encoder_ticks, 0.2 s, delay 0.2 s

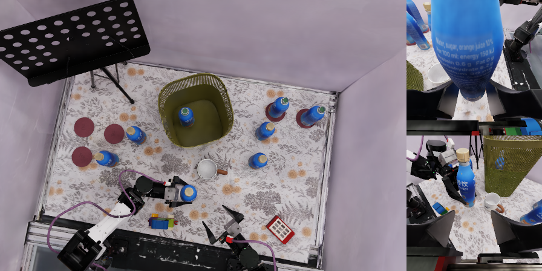R joints 33 34 33 -7 -15 4, 209 -114 255, 66 73 -16, 73 -68 -9, 86. L joints -31 91 42 35 56 7, 263 -16 165, 3 -99 -14, -100 -4 8, 52. Camera 300 -60 1547, 14 2 -99, 16 -99 0
2418,2440,2421,1966,1873,2090,86,1690,3088,2529,2451,2689,2127,52

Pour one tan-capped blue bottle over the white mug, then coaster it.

1956,2580,2442,2106,1618,1976,87,1899,2885,2622,2066,2662,2244,12
